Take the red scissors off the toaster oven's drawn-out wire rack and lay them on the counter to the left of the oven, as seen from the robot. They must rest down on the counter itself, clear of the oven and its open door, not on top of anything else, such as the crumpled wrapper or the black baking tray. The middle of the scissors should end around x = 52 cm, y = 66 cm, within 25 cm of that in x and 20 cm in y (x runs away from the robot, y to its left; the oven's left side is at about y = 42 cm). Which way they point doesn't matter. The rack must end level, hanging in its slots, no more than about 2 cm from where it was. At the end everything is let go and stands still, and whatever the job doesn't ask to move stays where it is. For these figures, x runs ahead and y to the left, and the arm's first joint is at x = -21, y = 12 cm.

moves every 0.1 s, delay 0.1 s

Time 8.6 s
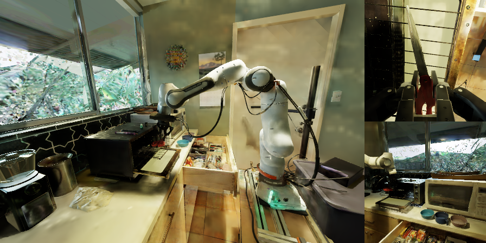C512 R460572446484599502597517485022e585487416

R498500500
R498500500
R498500500
R498500500
R498500500
R497499490
R495498479
R494498465
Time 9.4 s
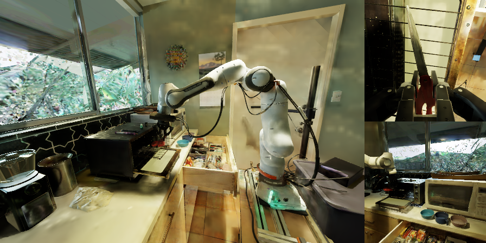C512 R460572446483599502598517485022e585487415

R493497454
R494497457
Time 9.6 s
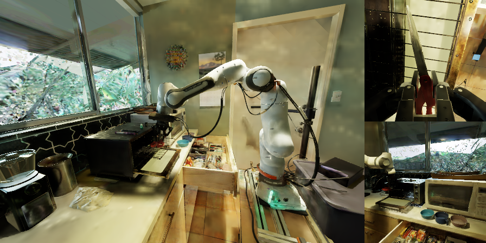C512 R459572441483599502598517487022e585487415

R494497456501503500490
R494498458501504500490
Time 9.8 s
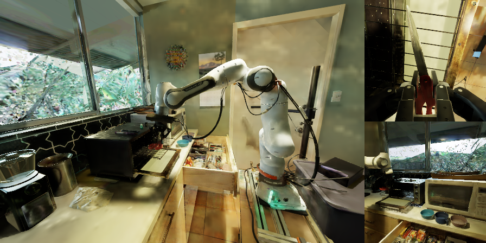C512 R457571435483599501598517488022e585487414

R493498456502504499490
R495498467502503499490
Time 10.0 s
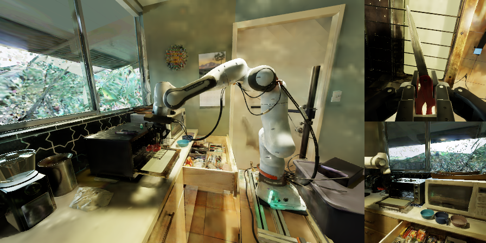C512 R456571427483599500598517487022e585487413

R493499467503503499490
R490501466503503500490
